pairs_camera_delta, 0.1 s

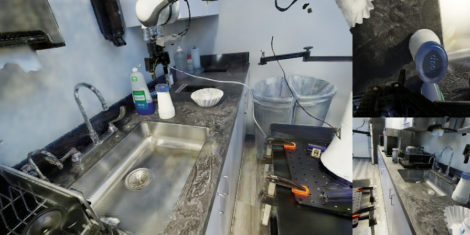R -76 -198 840, 14 87 48, -58 46 -67, 87. Camera 430, -14 -87 -47

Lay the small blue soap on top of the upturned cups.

position x=+12 y=-20 z=-27 rotation rx=-0.4 ry=+0.4 rz=-0.4 grip=+1
